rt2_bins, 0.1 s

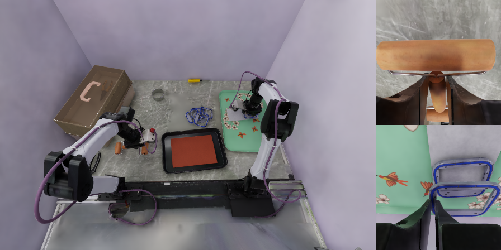R 421 -410 63, 1 -1 -100, 100 6 1, 8. L 215 238 93, 0 -36 -93, -100 -3 1, 23. Camera -120 9 862, 50 -3 -86, -2 -100 2

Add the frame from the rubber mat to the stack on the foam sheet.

0 129 128 127 129 128 128 255 128 128 128 128 128 128 255
